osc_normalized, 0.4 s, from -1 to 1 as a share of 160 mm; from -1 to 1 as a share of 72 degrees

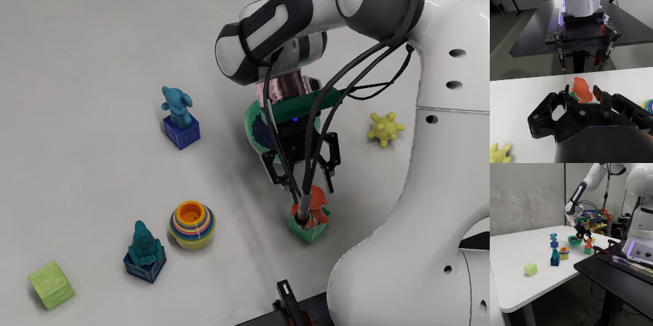R 376 -49 115, -78 0 -63, 7 99 -9, 62. Camera -180 300 1135, 53 -21 -82, -37 -93 0

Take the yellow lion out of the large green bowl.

[0.170, -0.015, 0.132, 0.038, -0.026, 0.046, -0.41]
